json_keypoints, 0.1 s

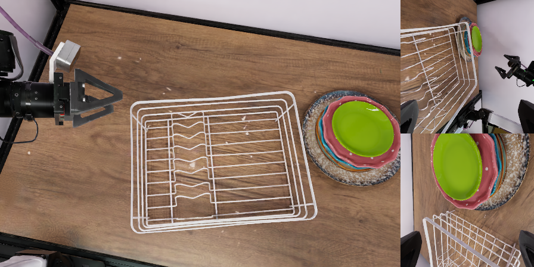R 317 -379 213, 55 23 -80, -75 -28 -60, 87. L 331 196 290, 31 -86 -41, -5 -45 89, 87. Camera 151 1 758, 31 6 -95, 18 -98 0
{"right": {"points": [250.8, -406.7, 309.6, 357.1, -364.4, 245.2, 277.2, -394.4, 181.5]}, "left": {"points": [293.3, 298.4, 339.6, 328.1, 171.7, 338.3, 333.5, 219.4, 242.6]}}

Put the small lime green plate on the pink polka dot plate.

{"done": true}
